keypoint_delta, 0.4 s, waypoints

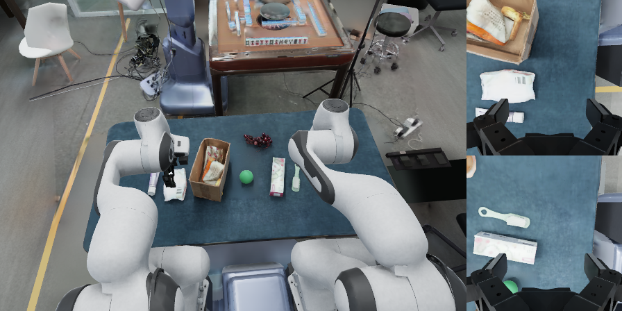R 270 892 534, 1 100 -1, 5 -1 -100, 85. L -241 890 508, 2 100 -1, 6 -2 -100, 85. Camera 1192, -2 83 55, 100 2 0

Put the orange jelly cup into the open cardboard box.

R519518529 L466500486
